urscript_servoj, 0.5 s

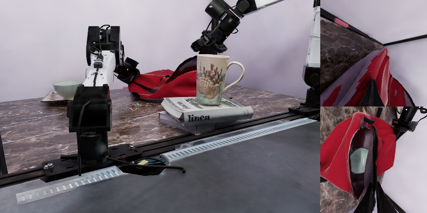R joints 42 88 69 -29 15 -74, 352 -169 178, 65 21 -73, 70 21 68, 9. L joints -28 159 138 -4 33 -57, 593 -6 85, 43 -83 -36, -13 -45 88, 0. Camera -552 563 269, 83 -49 -25, -51 -86 -1
servoj([0.7374, 1.5302, 1.1963, -0.5117, 0.2564, -1.2889]) # right
rq_move(229) # right
servoj([-0.4815, 2.7790, 2.4114, -0.0717, 0.5692, -0.9929]) # left
rq_move(255) # left

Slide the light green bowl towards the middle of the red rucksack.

servoj([0.7625, 1.4534, 1.0396, -0.3210, 0.2985, -1.2954]) # right
rq_move(239) # right
servoj([-0.4789, 2.7780, 2.3997, -0.0811, 0.5439, -0.9946]) # left
